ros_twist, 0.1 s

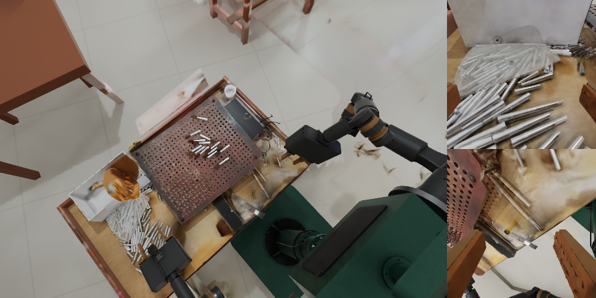R 323 -101 145, 15 48 -86, -77 -49 -41, 42. L 436 428 76, 93 1 -36, 0 -100 -3, 72. Camera 316 202 1016, 20 -17 -96, -65 -76 0

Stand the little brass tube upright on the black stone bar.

right_twist: {linear: {x: 0.012, y: 0.241, z: -0.109}, angular: {x: -0.25, y: 0.66, z: -1.39}}
right_gripper: {position: 0.035}
left_twist: {linear: {x: 0.000, y: 0.000, z: 0.000}, angular: {x: 0.00, y: 0.00, z: 0.00}}
left_gripper: {position: 0.072}
